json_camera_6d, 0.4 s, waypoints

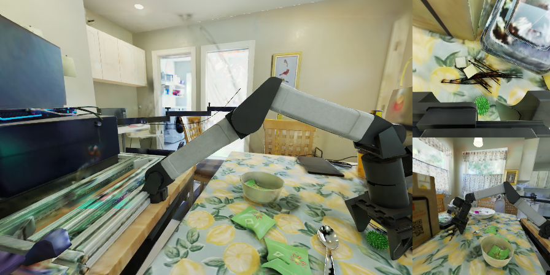R 384 232 374, 36 92 17, -1 19 -98, 73. Camera 316, 0 -98 -19
{"arm": {"position": [0.384, 0.232, 0.374], "rotation": [0.932, -0.355, -0.079, -0.011, 0.190, -0.982], "gripper": 0.073}}

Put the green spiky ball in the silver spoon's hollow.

{"arm": {"position": [0.386, 0.230, 0.374], "rotation": [0.929, -0.361, -0.080, -0.011, 0.189, -0.982], "gripper": 0.072}}
